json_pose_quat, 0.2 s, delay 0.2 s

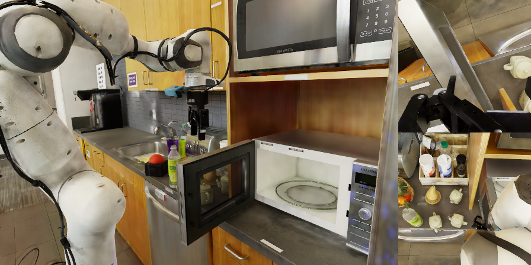R 401 0 323, -3 2 -100, 51 86 0, 83. Camera -231 -559 504, 74 65 -19, 65 -76 -4
{"arm": {"position": [0.401, 0.000, 0.323], "rotation": [0.017, -0.267, -0.963, -0.007], "gripper": 0.083}}

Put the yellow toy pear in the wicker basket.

{"arm": {"position": [0.455, 0.033, 0.321], "rotation": [-0.015, -0.174, -0.985, 0.003], "gripper": 0.086}}
